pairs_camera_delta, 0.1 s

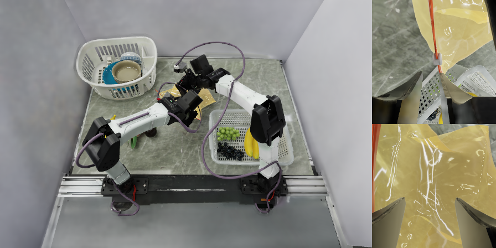R 0 -149 960, -60 2 80, 51 -76 41, 63. L 23 -26 905, 10 -6 99, 59 -80 -11, 23. Camera 923, 1 -47 -88

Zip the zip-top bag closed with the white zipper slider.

R: position x=-2 y=+2 z=+1 rotation rx=+0.1 ry=+1.2 rz=+0.0 grip=-1 | L: position x=-6 y=+3 z=-35 rotation rx=+0.5 ry=+0.2 rz=-0.1 grip=+1
